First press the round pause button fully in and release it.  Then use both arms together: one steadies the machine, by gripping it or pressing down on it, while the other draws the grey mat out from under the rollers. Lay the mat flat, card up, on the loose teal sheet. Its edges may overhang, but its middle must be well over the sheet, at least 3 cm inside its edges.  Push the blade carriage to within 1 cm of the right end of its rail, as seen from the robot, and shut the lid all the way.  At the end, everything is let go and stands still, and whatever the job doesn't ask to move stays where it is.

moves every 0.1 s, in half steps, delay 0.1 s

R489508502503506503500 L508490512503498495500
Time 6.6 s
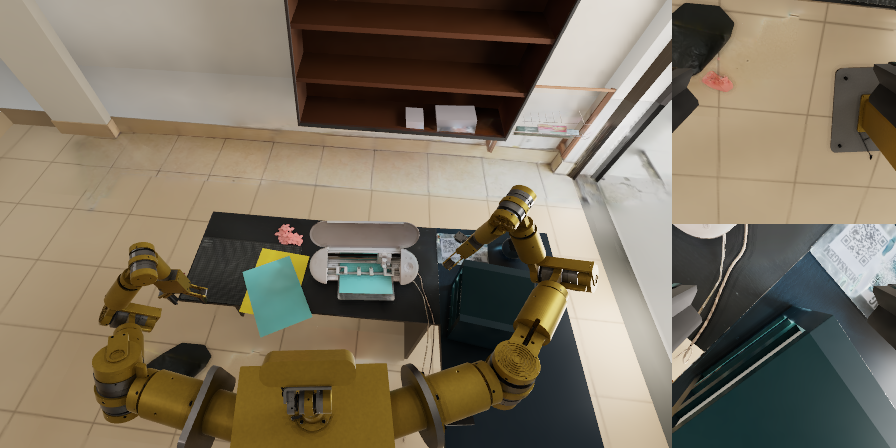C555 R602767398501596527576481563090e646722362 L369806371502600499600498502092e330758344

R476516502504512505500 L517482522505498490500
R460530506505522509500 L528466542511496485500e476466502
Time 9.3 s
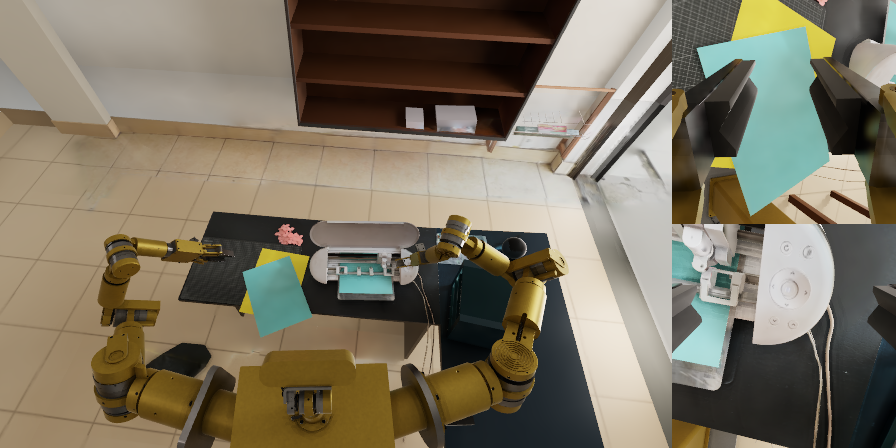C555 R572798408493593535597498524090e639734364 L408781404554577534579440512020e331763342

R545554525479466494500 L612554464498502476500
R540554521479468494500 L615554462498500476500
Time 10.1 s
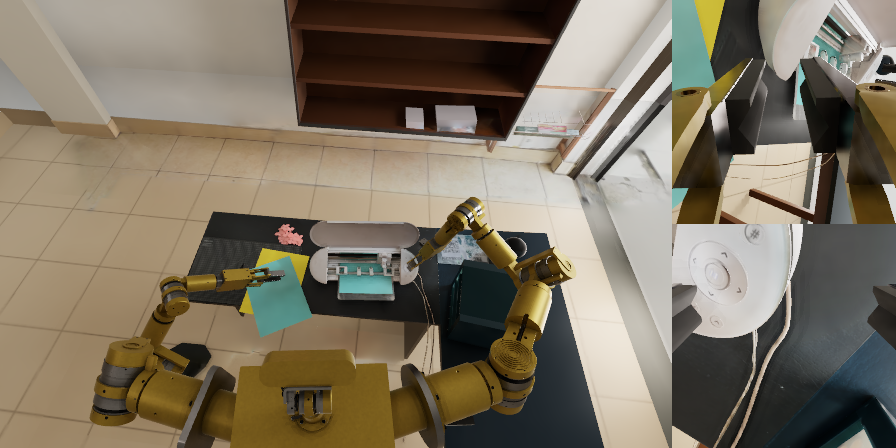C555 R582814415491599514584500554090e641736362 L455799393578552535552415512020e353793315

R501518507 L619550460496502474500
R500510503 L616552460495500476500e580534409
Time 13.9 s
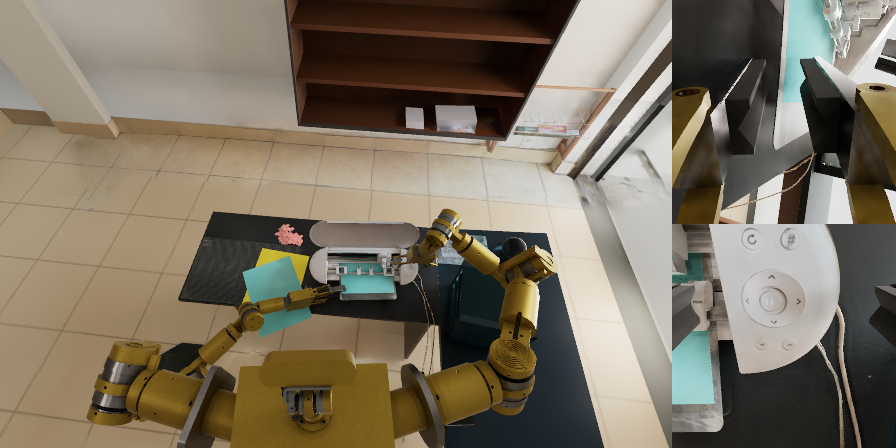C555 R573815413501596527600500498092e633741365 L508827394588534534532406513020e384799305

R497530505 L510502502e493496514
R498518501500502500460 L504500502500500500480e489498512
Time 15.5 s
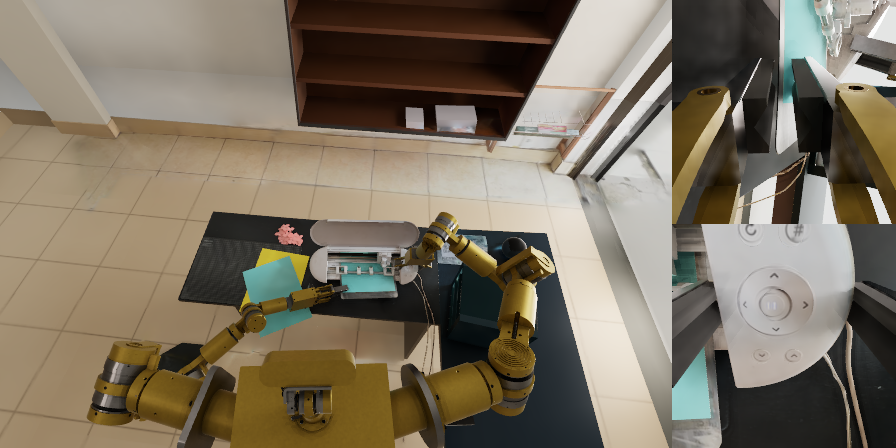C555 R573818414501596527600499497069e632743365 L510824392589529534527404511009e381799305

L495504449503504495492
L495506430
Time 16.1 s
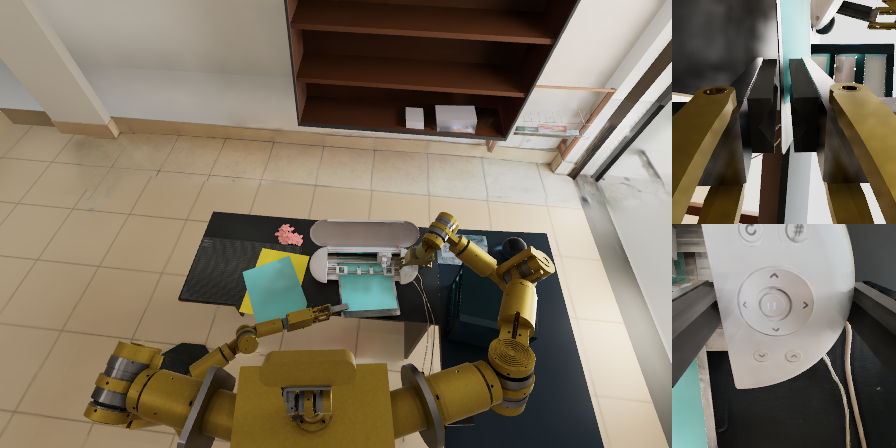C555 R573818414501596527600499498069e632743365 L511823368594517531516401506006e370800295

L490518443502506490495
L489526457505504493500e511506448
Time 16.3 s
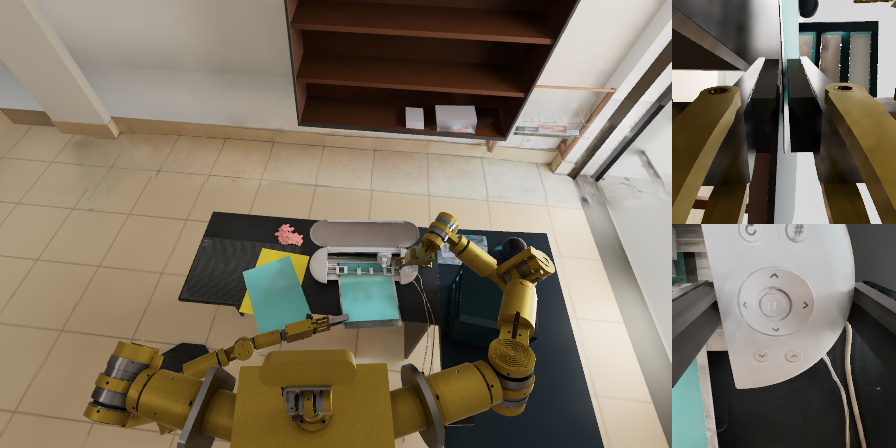C555 R573818414501596527600499498069e632743365 L511823363595513530512401505004e364799297

L493508464504502486500e553516393
L495486446500496479500e556510378
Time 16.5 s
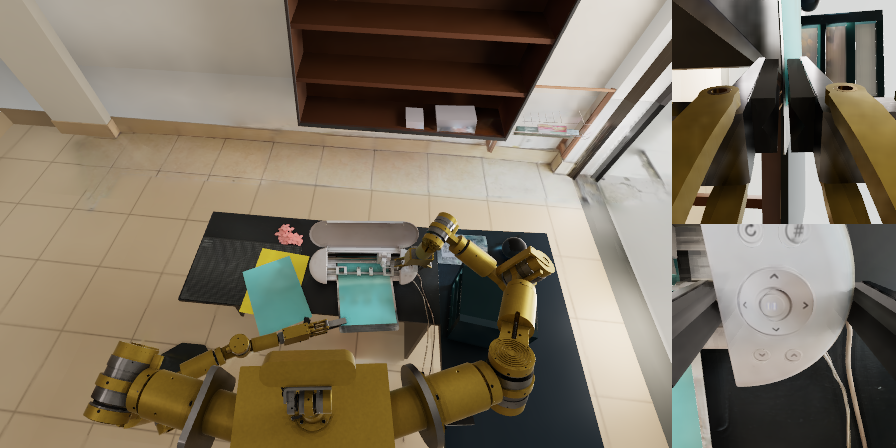C555 R573819413501596527600499498069e632743365 L509826358596509527509400499004e366800290

L500492418497500481497
L498496415498500491500
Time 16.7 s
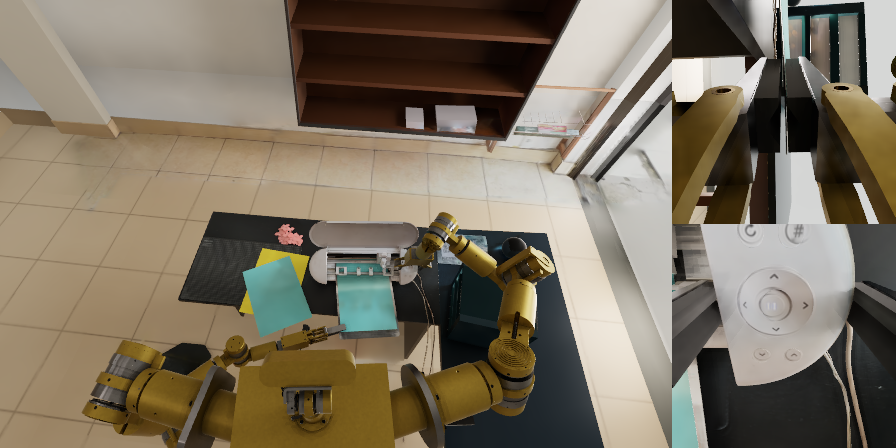C555 R573819413501596527600499498069e632743365 L509825350596502527502400499002e370800279

L499496413496500498500
L500496408
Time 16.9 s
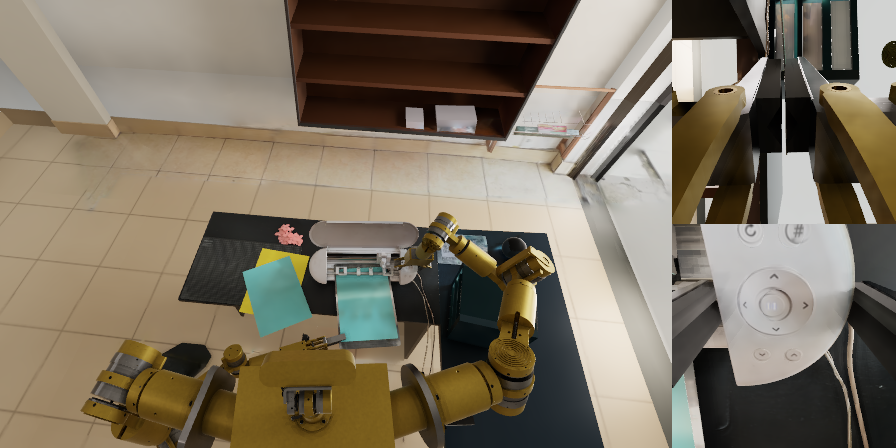C555 R572819413501596527600499498069e632743365 L508824341596502528501400501002e370799271

L498498409500504500499
L495494427
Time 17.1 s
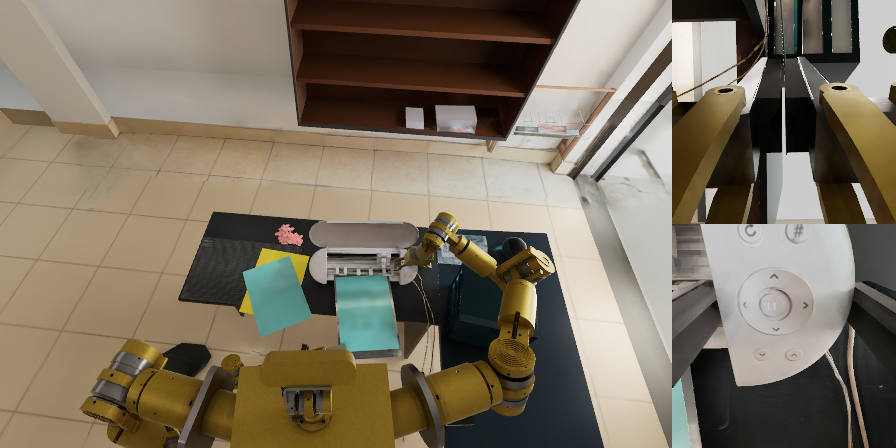C555 R572819413501596527600499498069e632743365 L508824332596502527502400500002e369797265

L494490444
L488468465
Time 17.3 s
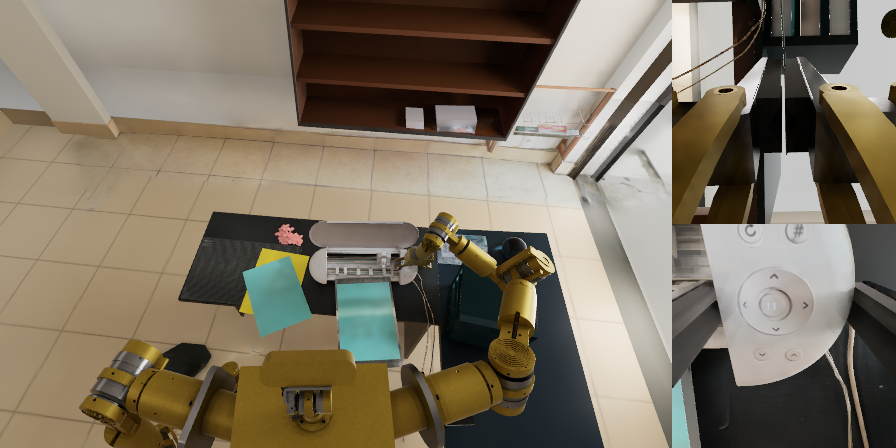C555 R572819413501596527600499498069e632743365 L508822325597501526501400500002e367796261

L481448482
L484456487
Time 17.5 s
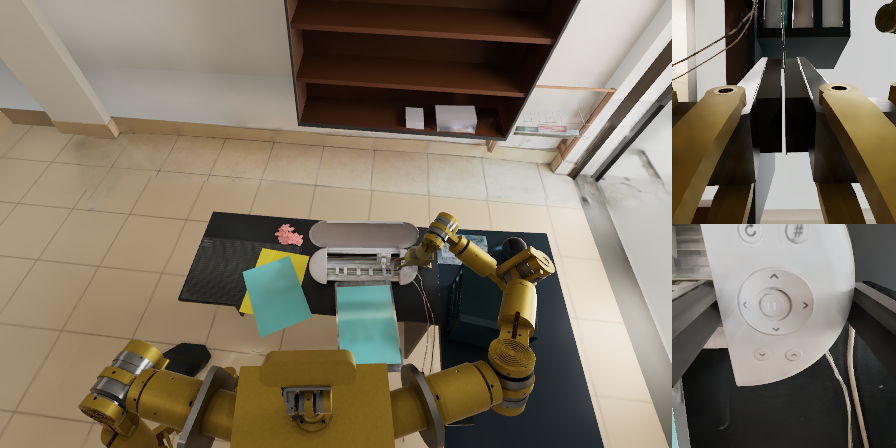C555 R572819413501596527600499498069e632743365 L507816324596501526501400501002e364794259

L487470491e475492495
L493482495e489494494
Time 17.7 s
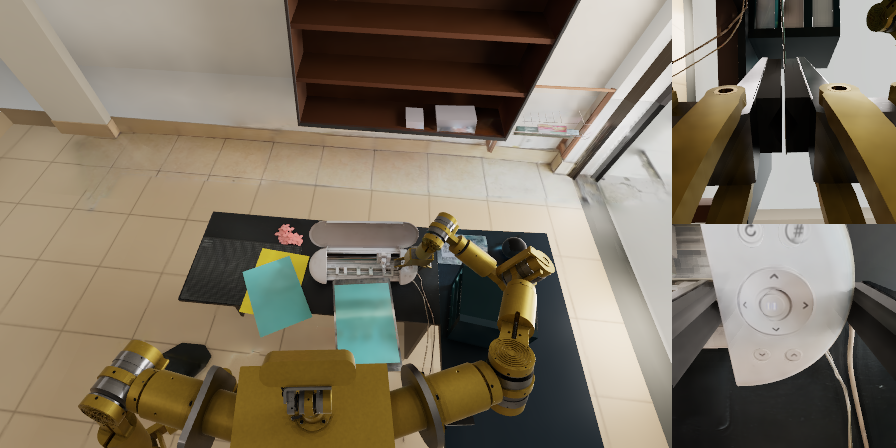C555 R572819413501596527600499498069e632743365 L505813323597501526501400501002e361794259

L499496498
hold
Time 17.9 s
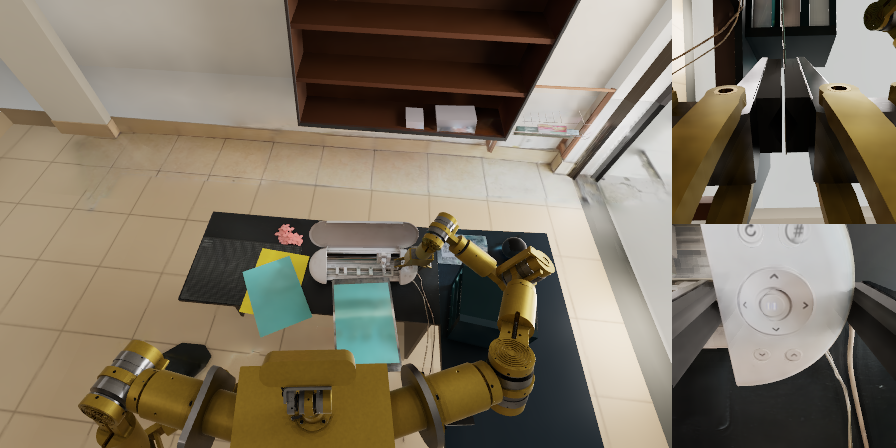C555 R572819413501596527600499498069e632743365 L505812323597501526501400501002e360793259

hold
R500498500500500500522 L482498500
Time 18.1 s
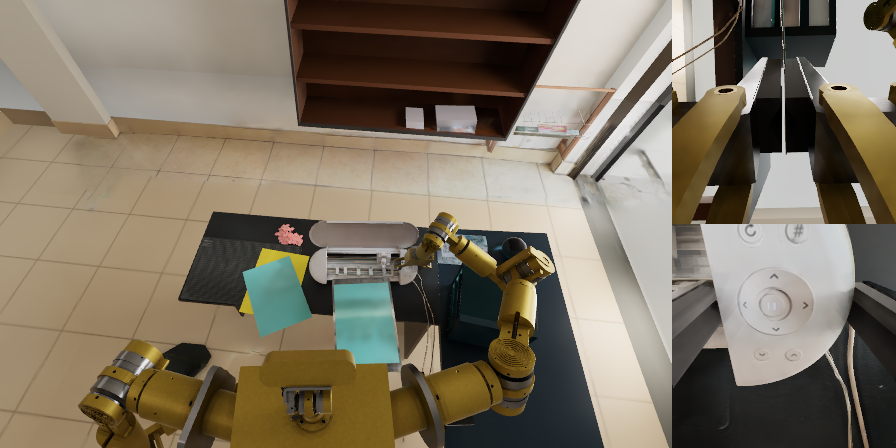C555 R572819413501596527600499498069e632743365 L505812323597501526501400500002e360793259

R500500500500500500522 L466496500
R500490494500500500520 L436498502
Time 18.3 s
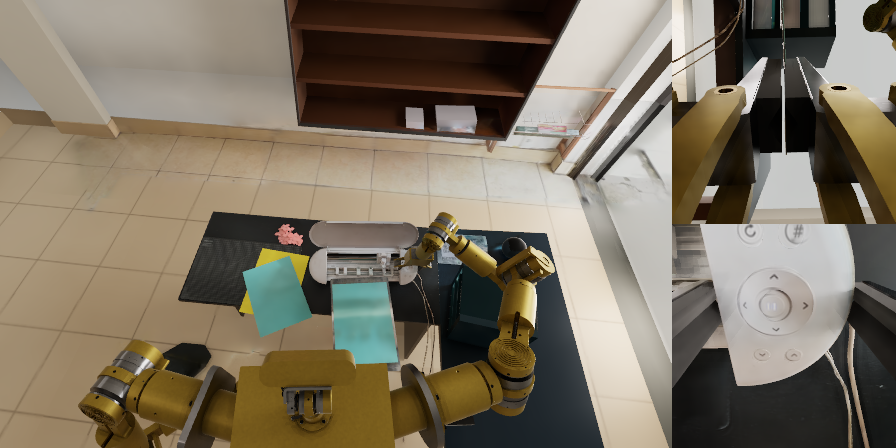C555 R573819413501596527600500498083e632743365 L502812323597501526501400500002e357792258

R499480490500500500507 L415496502
R498466491 L395500504
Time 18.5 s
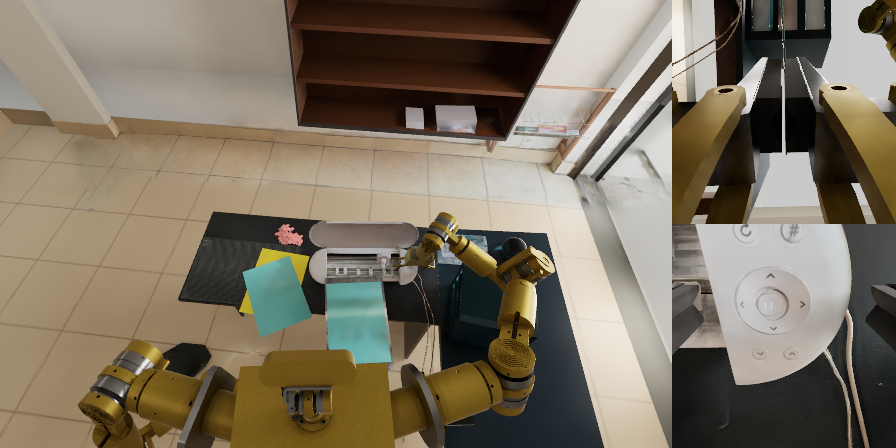C555 R573818412501597526600499497089e632742365 L493811323597501526501400500002e352790256

R496454493 L383500506
R480460499503498500500 L380500505
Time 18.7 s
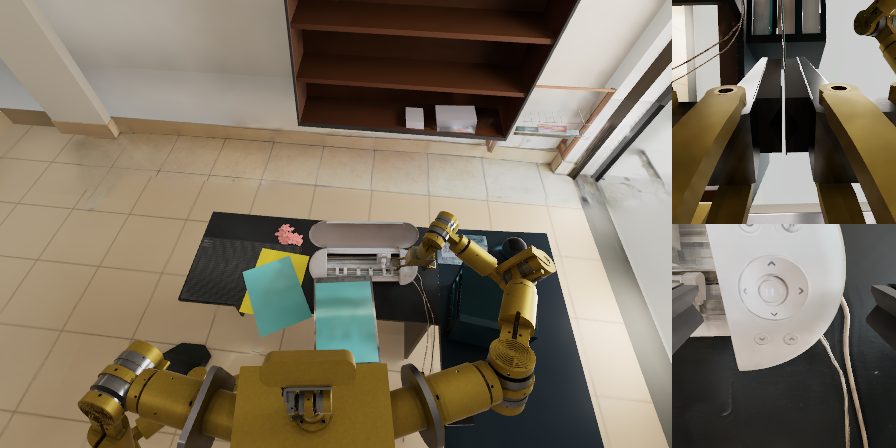C555 R573813411502597526600499496089e632741366 L481810324597500526500400500002e345786253

R466468500507498499500 L378496505e446454468
R439484503511498501500 L379498504e453454470
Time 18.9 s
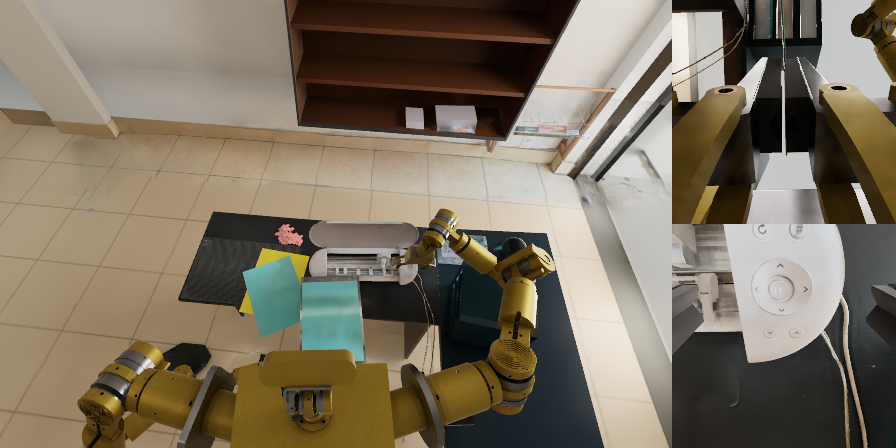C555 R570810411502596528600499496089e629740367 L469809324597501525500400500002e339781250

R419498507514498501500 L379498507
R403504504516498500500 L379498507
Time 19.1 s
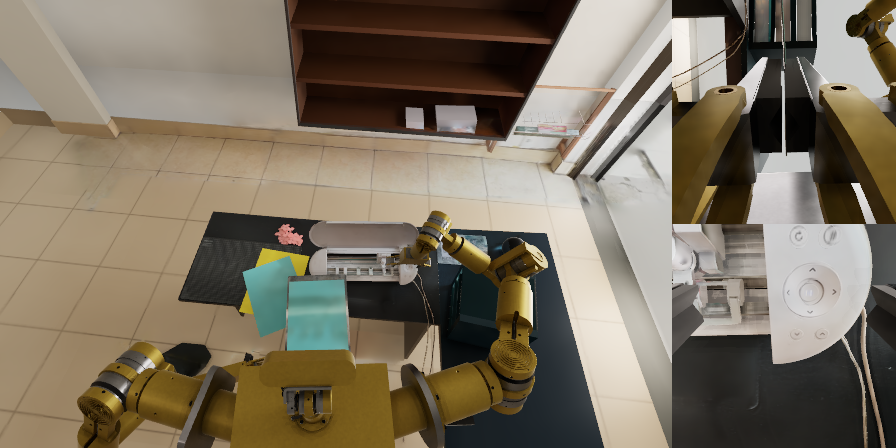C555 R564810411502595532600499496089e625740368 L459808324597500526500400500002e335778248

R392504503516498500500 L379498507
R388504502516496500500 L382502520
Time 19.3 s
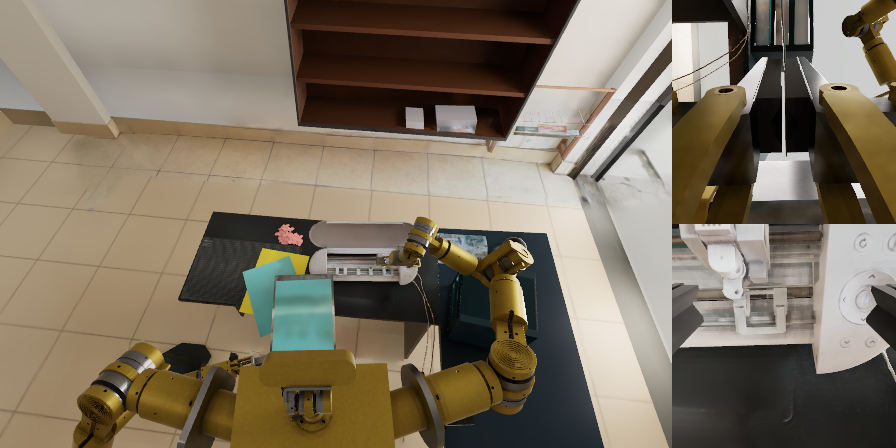C555 R551810413502592539600500496089e613743370 L444807325597500526500400500002e329773247

R389504500517496498500 L384506531
R395506501517496498500 L397512558
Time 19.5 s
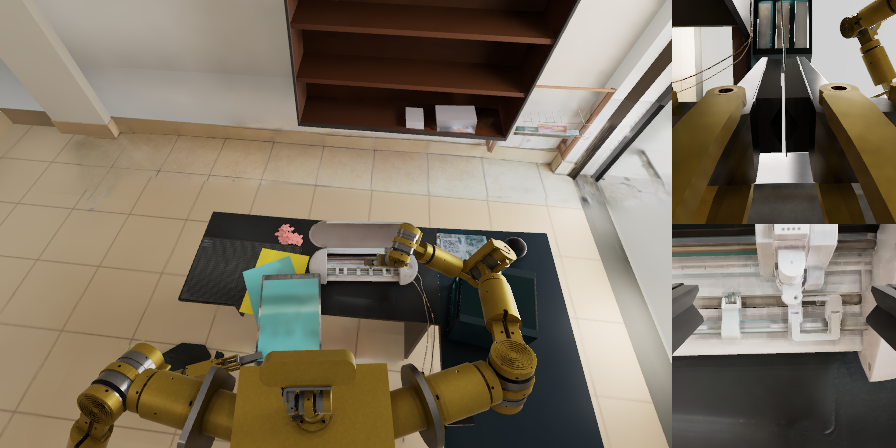C555 R541810414502589545600499496089e603744371 L432807327597501526500400501002e324771249

R401508501514496501500 L412518579e482522555
R428518515510498499500 L435520599e495540573
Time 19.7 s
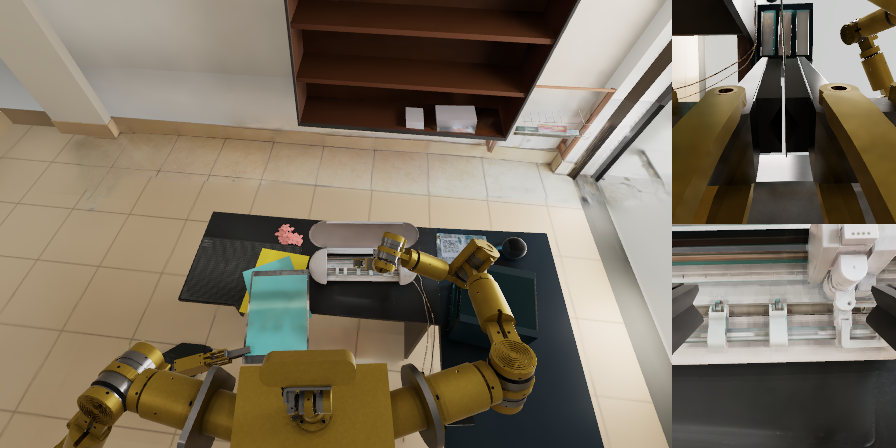C555 R534810415502587550600499496089e596745371 L424809332597501526501400502002e322771253

R453526522507498499500 L459524612
R478534530 L474520604
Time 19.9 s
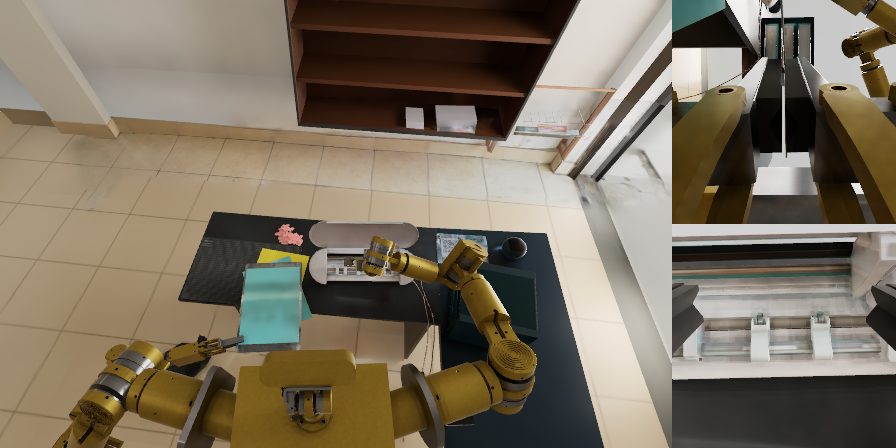C555 R526812419502584554600500496089e590746370 L417812346596501526501400502002e322776263

R495538534 L479518592
R504530529 L485512566
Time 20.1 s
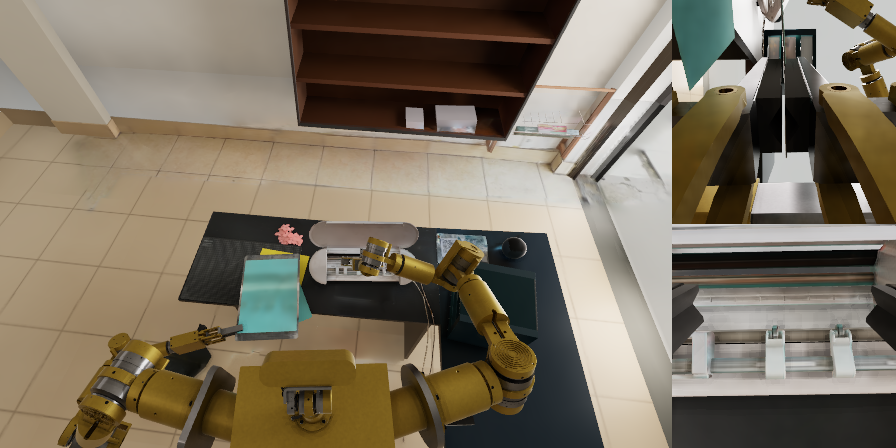C555 R524816422501584554600501497089e589748369 L415814355596501526501400502002e322780271

R504522520 L491506545
R502510509 L497500521
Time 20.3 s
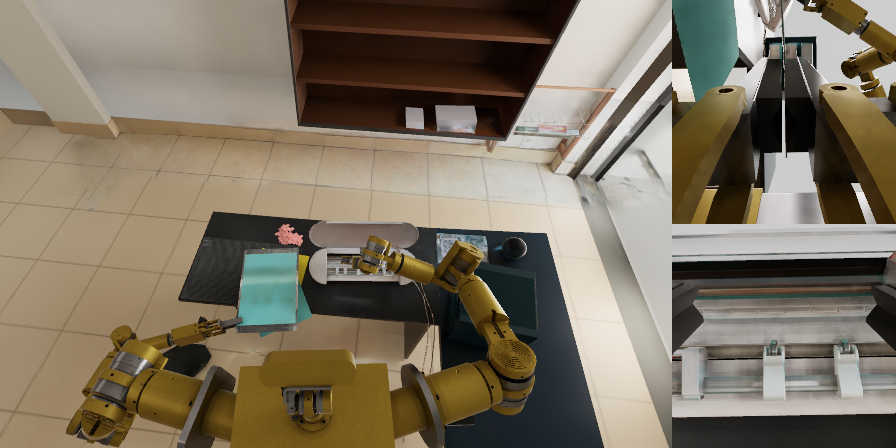C555 R524818425501584554600500497089e590748369 L414815359596501526501400501002e323781275

R503504500 L498500507
L500500500
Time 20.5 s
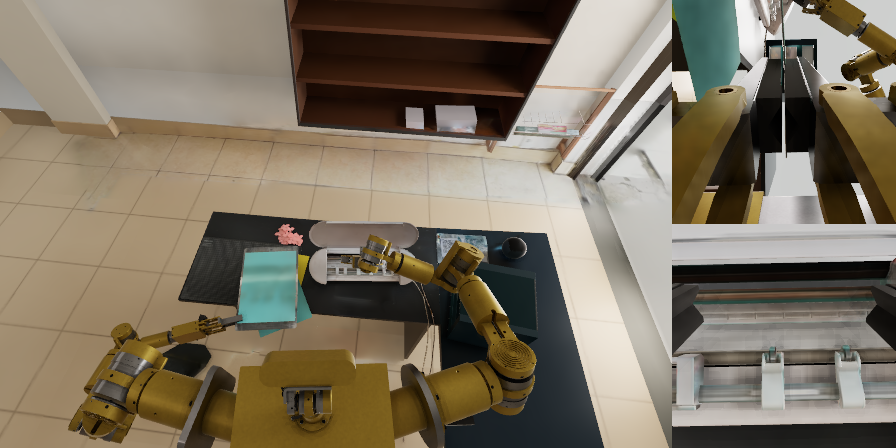C555 R525819425502584554600500497089e590749369 L414815360596501526501400501002e323782276

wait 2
R511500501 L500518500
R523500502 L500536500
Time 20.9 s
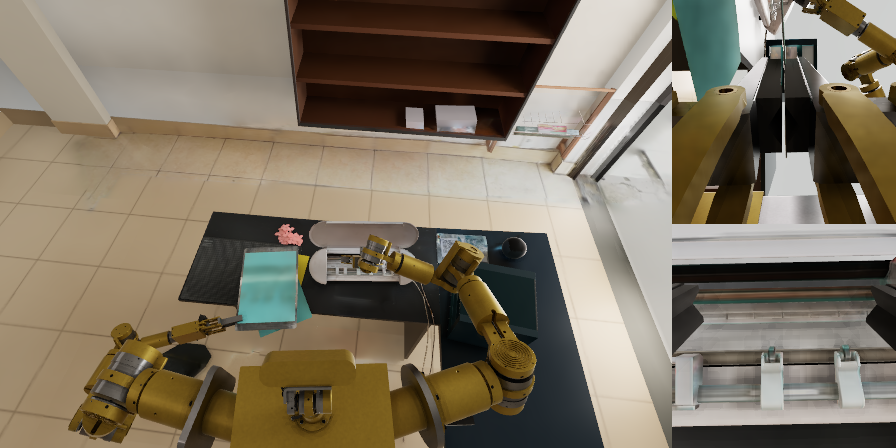C555 R526819425502584554600500496089e591749369 L413817360596502526501400501002e323782277

R531500502 L500554503
R534500500 L503566503
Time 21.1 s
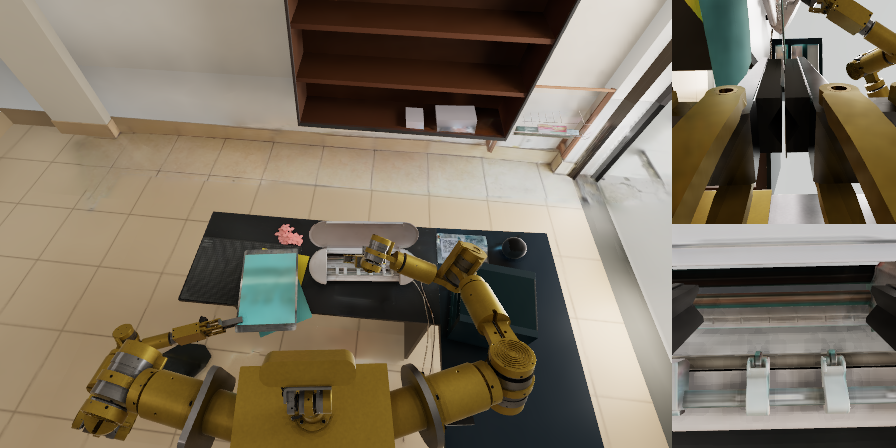C555 R528819426502584554600500497089e593749369 L413823360597502526502400500002e326784279

R534500500 L502552506
R533500501 L502536506
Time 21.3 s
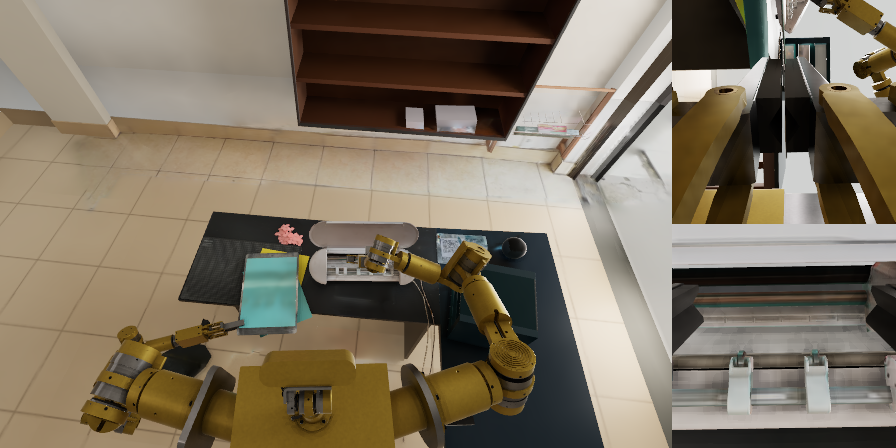C555 R531819425502584554600500497089e597749369 L413829360596502526502400501002e328786282

R527502501500498500500 L501526504
R523502502 L503516503
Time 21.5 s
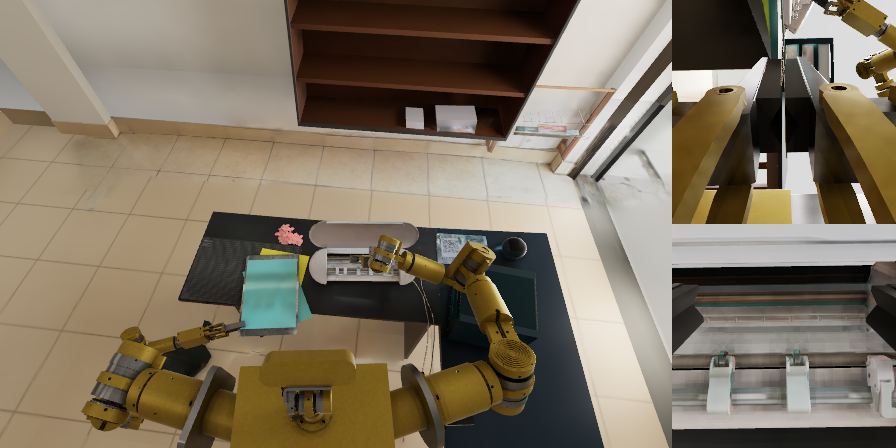C555 R534819425501584554600500498089e600749369 L413832360596502526501400501002e330787284

R518502500 L503506503500500500517
R514500501 L501502502500500500517
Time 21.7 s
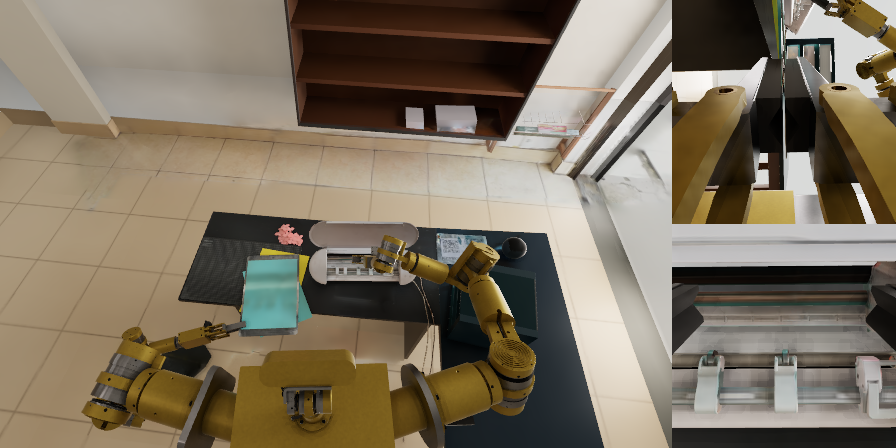C555 R536818425501584555600501498089e602749369 L413833360597501526501400500004e330788285

R508500501 L500500500500500500514
hold
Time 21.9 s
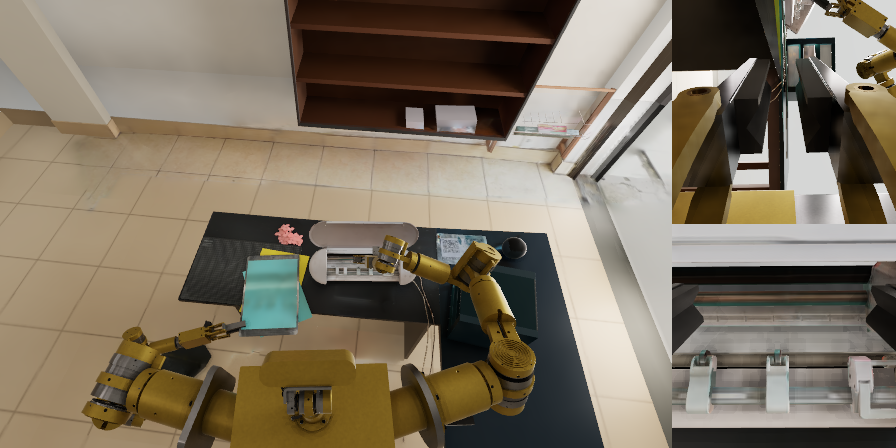C555 R536819425500584554600500499089e602749369 L413833360597501526501400500017e330788285

R489500499 L486500496
R475498498 L472500492
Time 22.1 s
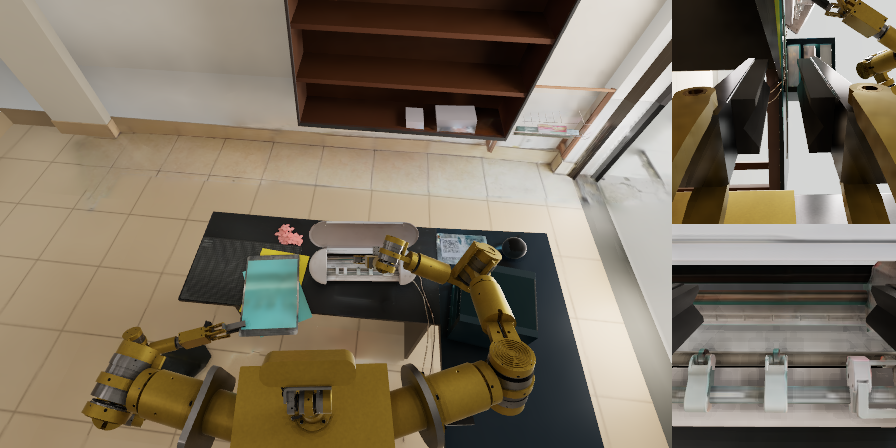C555 R536819425501584554600500498089e601749369 L413833359597501526501400501017e330788285

R471488491 L453502488
R474480485 L437502485
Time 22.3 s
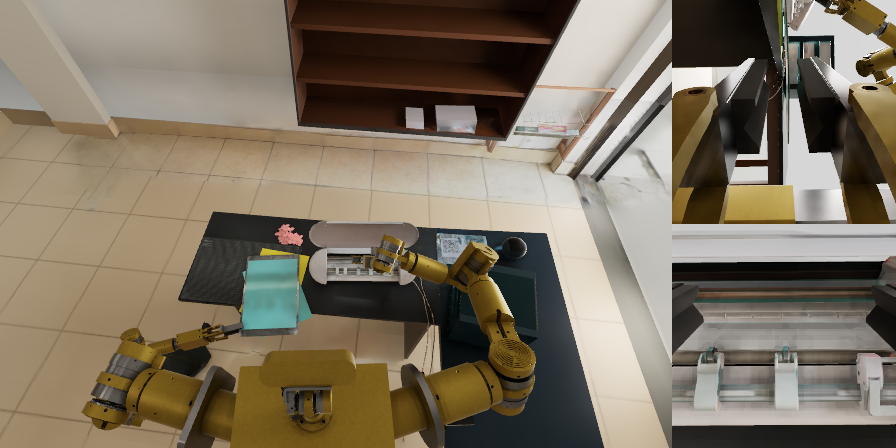C555 R534819424501585553600500498089e599749369 L409833357597501525501400501017e329787286

R483456475 L447496490500498500540
R491434465 L462490496498498501540
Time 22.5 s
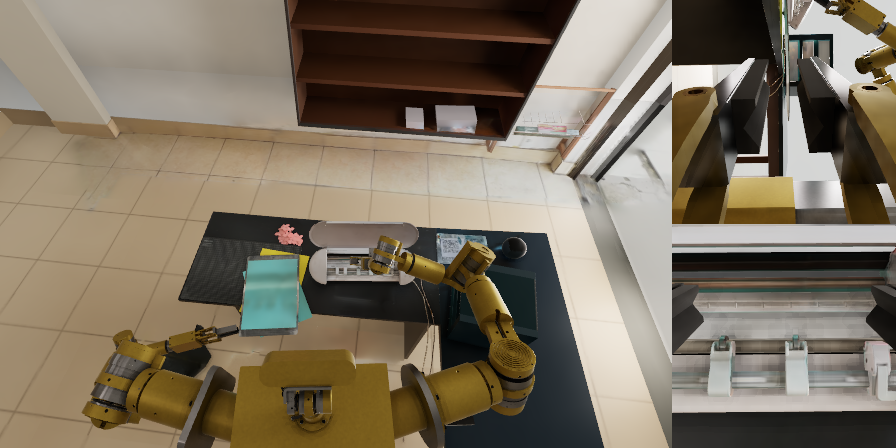C555 R533816421502585553600499497089e597747370 L403833356597501526501400501029e327786286

R498412483498500501500 L475478495498494507540
R506402500496500501500 L483466496495490512540
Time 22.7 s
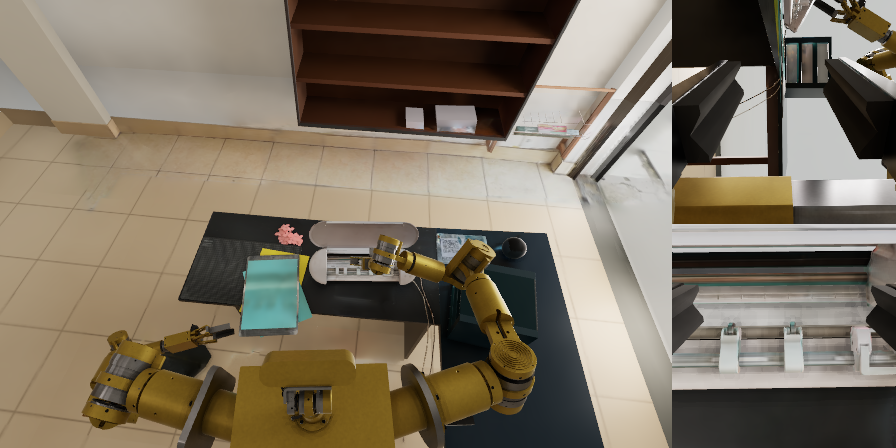C555 R533807418502585552600499497089e596743371 L400830357596502528502400501060e324783282

R514390525493500501500 L490442488492486518531
R518384545491500502500 L488426486491482523517e447406374
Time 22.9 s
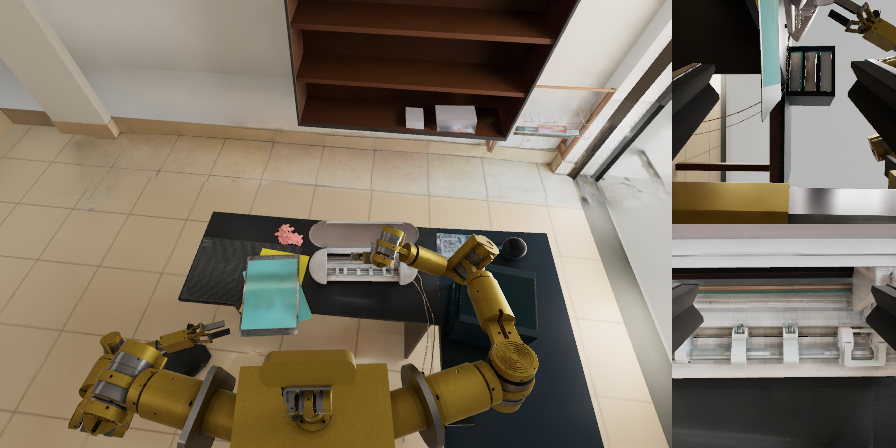C555 R534797419502587549600499499089e596736373 L399824358594509534508400504087e319777271

R522384553491502502500 L489428478490484522505e453400393
R523386551493502501500 L493432480491486521500
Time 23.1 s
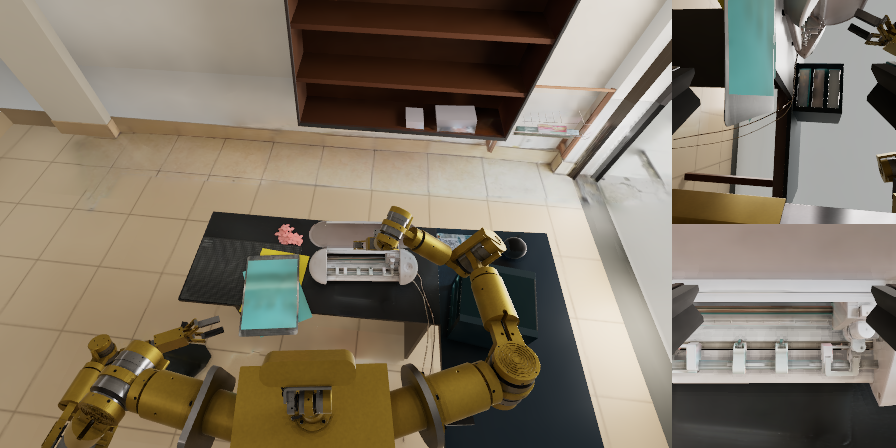C555 R537785425502589546600499498089e595728375 L397815358590518540516402508090e314767261

R520416557494502502500 L493454485495490515500
R512444563 L497472484495496510500
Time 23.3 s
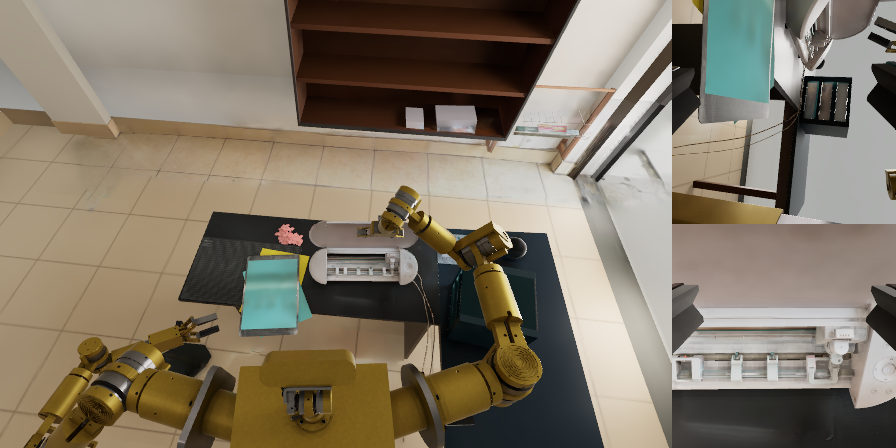C555 R539775431502590544600499498089e595721375 L397810357587524543522403511090e310758255

R513484570 L498490491495498504500
R510512579 L500498494
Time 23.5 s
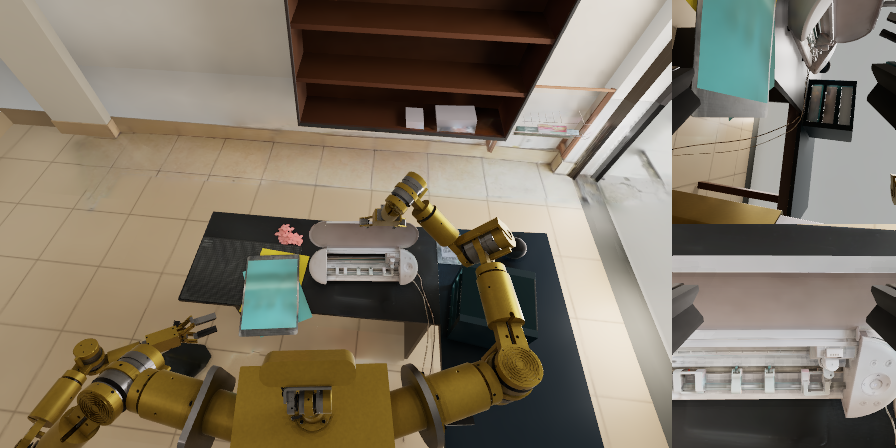C555 R540773436501590543600499498089e595718376 L397808356586526544523403512090e309755253

R507538557
R502552536
